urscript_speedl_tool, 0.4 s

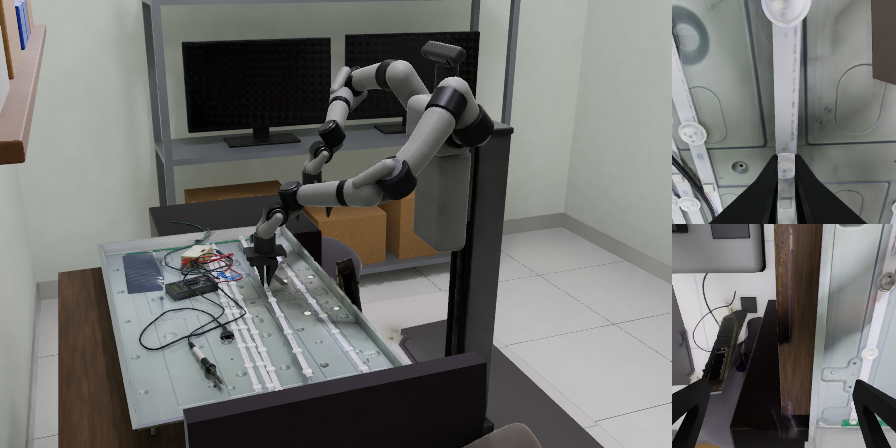R -68 697 1986, 1 100 2, -95 1 -32, 89. L -184 782 1700, -2 100 0, 96 2 29, 10. Camera 859, 0 34 94, 100 0 0

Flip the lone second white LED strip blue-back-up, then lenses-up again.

speedl(in_tool([0.000, 0.000, 0.000, 0.00, 0.00, 0.00]), a=5) # right
rq_move(2) # right
speedl(in_tool([0.021, -0.045, -0.196, 0.47, -0.03, 0.01]), a=5) # left
rq_move(242) # left
